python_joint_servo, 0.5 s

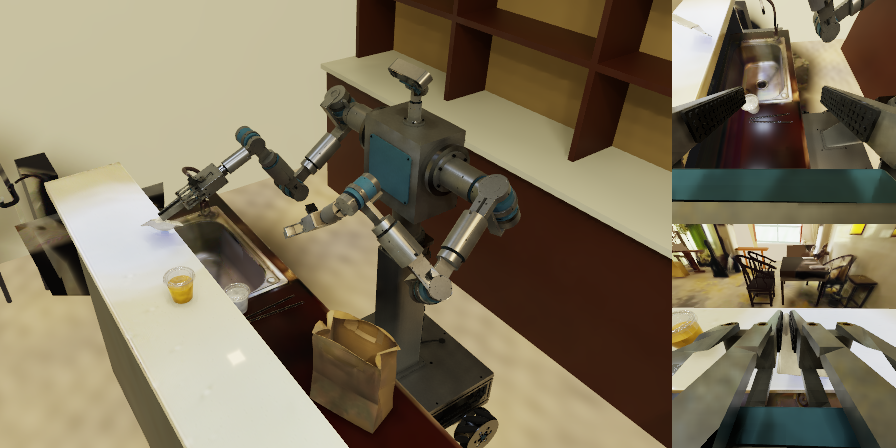R joints 146 -93 -90 -90 -4 80 0, 732 -272 360, 91 -2 -41, -1 -100 1, 8. L joints -149 -76 133 -102 -83 86 23, 430 28 356, -5 -74 -67, -100 7 0, 92. Torso joints 28. Base. Camera 1170 1315 1393, -46 -68 -56, -83 56 0
right.servo_j([2.548, -1.622, -1.568, -1.562, -0.068, 1.390, -0.006])
right.gripper.move(0.008)
left.servo_j([-2.606, -1.328, 2.314, -1.773, -1.446, 1.501, 0.402])
left.gripper.move(0.092)
torso.move(0.028)
base.move(0.000, 0.000, 0.000)

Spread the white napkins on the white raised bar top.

right.servo_j([2.584, -1.666, -1.596, -1.479, -0.116, 1.388, 0.031])
right.gripper.move(0.002)
